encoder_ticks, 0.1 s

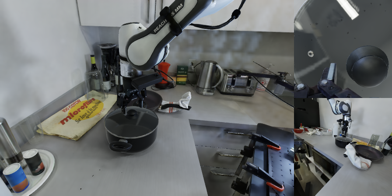R joints 11 38 1 -97 -2 135 21, 657 145 162, -2 0 -100, 12 99 -1, 88. Camera 290 542 494, 53 -72 -44, -80 -60 3
2178,2476,2059,940,2025,3579,2290,88

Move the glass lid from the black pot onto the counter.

2177,2493,2057,942,2023,3606,2290,88
